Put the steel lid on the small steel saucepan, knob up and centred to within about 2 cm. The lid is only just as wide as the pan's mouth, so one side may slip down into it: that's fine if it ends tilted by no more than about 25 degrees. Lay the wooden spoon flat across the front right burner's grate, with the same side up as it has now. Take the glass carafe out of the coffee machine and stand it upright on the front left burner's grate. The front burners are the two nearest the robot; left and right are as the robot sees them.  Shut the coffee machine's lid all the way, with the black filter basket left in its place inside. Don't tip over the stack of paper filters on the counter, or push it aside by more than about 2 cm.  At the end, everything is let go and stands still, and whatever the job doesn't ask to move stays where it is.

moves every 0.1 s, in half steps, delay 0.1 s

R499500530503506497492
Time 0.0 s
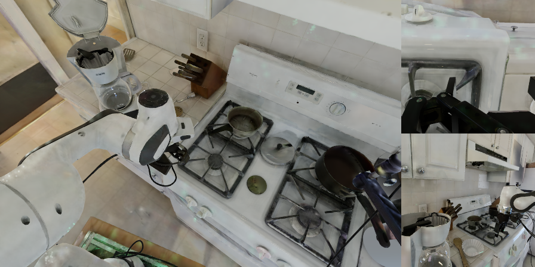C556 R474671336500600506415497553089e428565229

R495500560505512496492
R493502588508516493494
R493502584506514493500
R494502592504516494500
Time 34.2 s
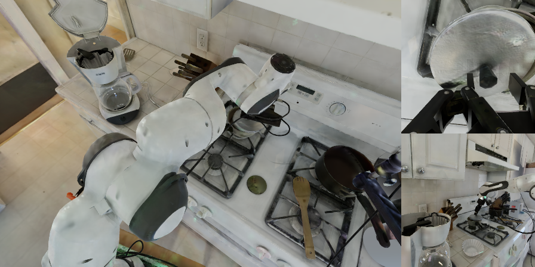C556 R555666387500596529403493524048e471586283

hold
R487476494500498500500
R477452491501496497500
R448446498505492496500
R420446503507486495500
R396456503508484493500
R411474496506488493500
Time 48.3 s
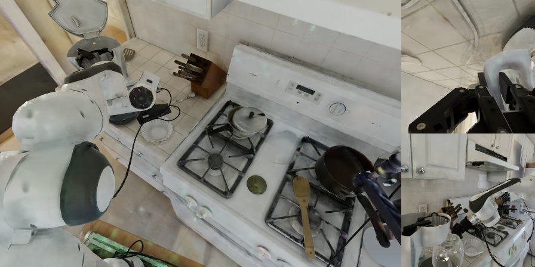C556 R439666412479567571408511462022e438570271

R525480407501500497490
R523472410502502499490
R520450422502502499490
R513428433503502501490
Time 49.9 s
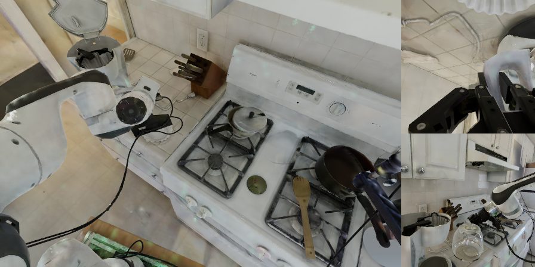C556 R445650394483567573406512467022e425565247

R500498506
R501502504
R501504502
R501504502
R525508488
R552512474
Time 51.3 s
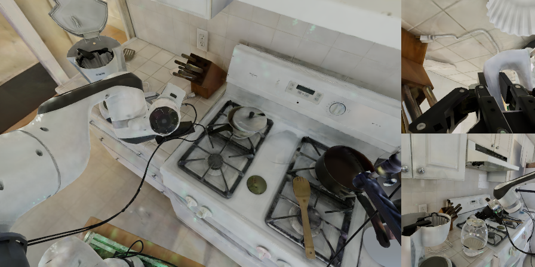C556 R467652386483566573406511469022e428565246

R556510455
R557512453500500496490
R560512449
R567514445499500496490
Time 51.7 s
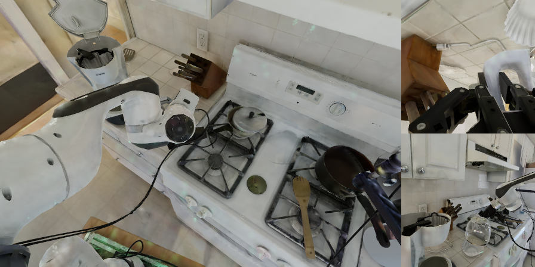C556 R478653381485566573405511471022e429565245

R554512452
R555512449
R555512449499500498490
R564512444
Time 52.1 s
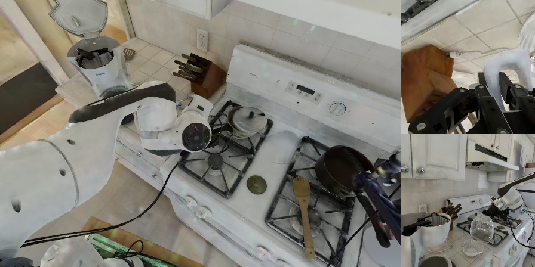C556 R490654374486567573404510473022e431564244

R550512451
R552512452
R554514452
R564516450
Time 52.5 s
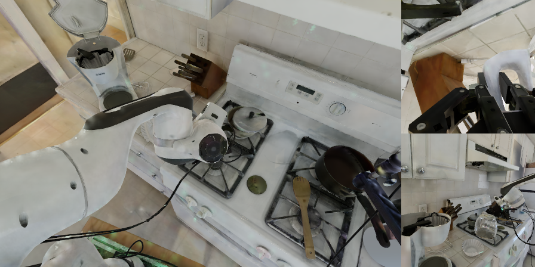C556 R500655367487567573404510474022e432564244

R552514461
R557514465502498499490
R563514470
R573514468
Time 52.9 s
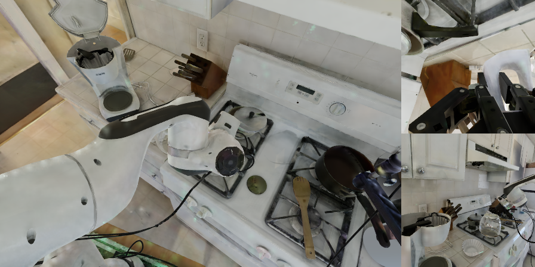C556 R508656360487567573404510474022e434564244

R564514476
R569516478499498498490
R572518481
R580518480
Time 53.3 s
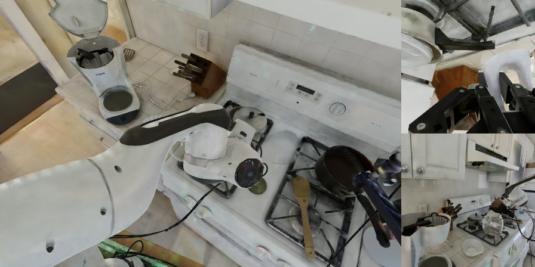C556 R519657355488567573404510476022e438565245

R565516486
R570520488500498500490
R574524491500500500490
R584526491502502499490
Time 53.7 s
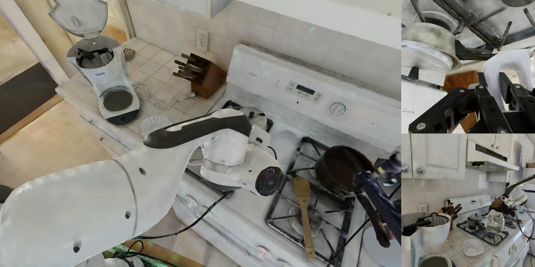C556 R530658351489568573403509477022e444565248

R569524495
R570534499501502497490
R570540503501506497490
R569542508503508497490
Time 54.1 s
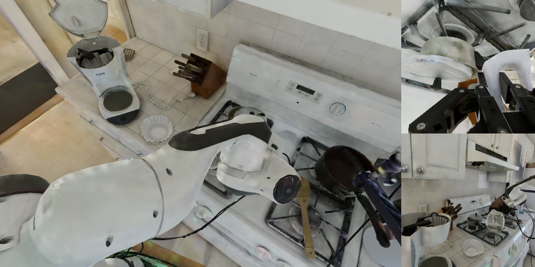C556 R541662348492568573402509480022e450567252

R557536510503506497490
R545540513504510494490
R534542515504512494490
R525544516504512494490
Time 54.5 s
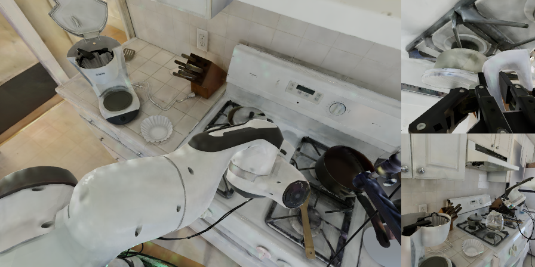C556 R548666347495567574402509485022e455569255

R518540514503510492490
R510536515502506493490
R505534513502504493490
R501532515500502494490
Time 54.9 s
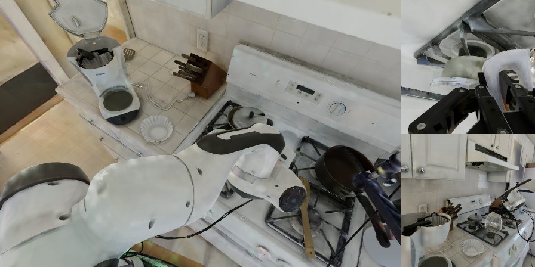C556 R550670347497567575401509488022e457569256

R499528515500502494490
R499528513500502494490
R499528515502502493490
R498528516500502494490
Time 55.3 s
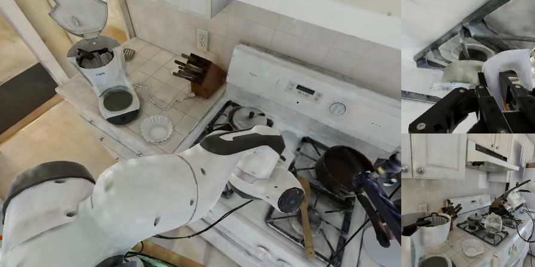C556 R551672347498567575401509488022e458570257

R497526514500502494490
R497522514500502494516
R497518514500502494516
R496516512500502494516
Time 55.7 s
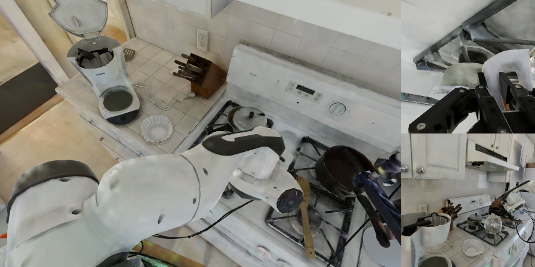C556 R551674347498566575401509489030e459570258

R495518510500502494508
R493522509498502494500
R494522507
R492522501
